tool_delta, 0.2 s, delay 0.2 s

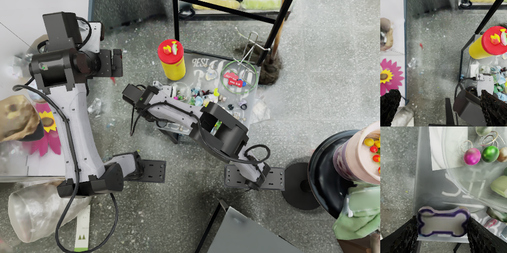R -120 952 245, 9 99 14, 99 -8 -8, 56. L -258 664 319, 1 89 46, 100 1 -3, 94. Camera 982, -3 98 21, 100 3 0

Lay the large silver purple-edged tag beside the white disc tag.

R500500500500500500513 L500500500
